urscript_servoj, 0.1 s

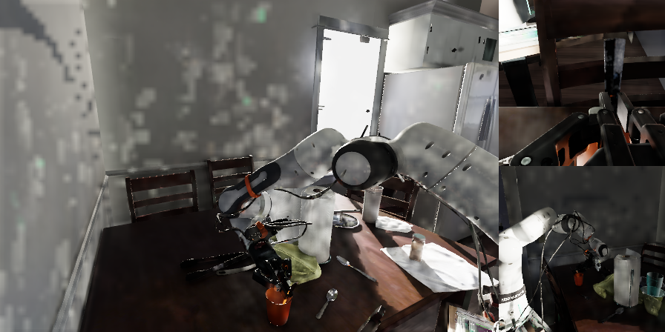R joints -5 59 0 -74 20 66 18, 456 63 119, -86 38 -34, 42 91 -3, 13. Camera 200 573 604, 59 -77 -23, -79 -61 1
servoj([-0.0817, 1.0227, 0.0071, -1.2848, 0.3531, 1.1444, 0.3194])
rq_move(216)

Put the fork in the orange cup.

servoj([-0.0969, 1.0438, 0.0250, -1.2543, 0.3630, 1.1403, 0.3100])
rq_move(254)
